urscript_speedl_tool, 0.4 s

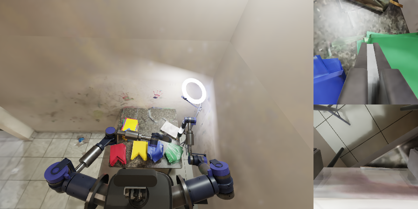R 296 1328 642, 1 100 0, -56 1 -83, 75. L 121 1206 525, 37 89 25, 88 -25 -41, 0. Camera 1356, 1 78 63, 100 -2 0

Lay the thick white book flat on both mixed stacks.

speedl(in_tool([-0.053, 0.006, -0.002, 0.00, 0.00, 0.00]), a=5) # right
rq_move(44) # right
speedl(in_tool([0.000, 0.000, 0.000, 0.00, 0.00, 0.00]), a=5) # left
rq_move(255) # left
